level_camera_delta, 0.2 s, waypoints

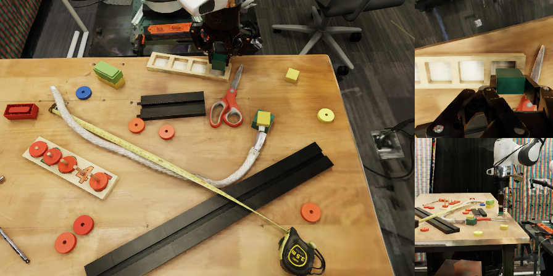R 26 488 473, 0 100 0, 98 0 -20, 34. Camera 541, -1 89 46, 100 1 0

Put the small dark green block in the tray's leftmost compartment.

R498506501500500500466
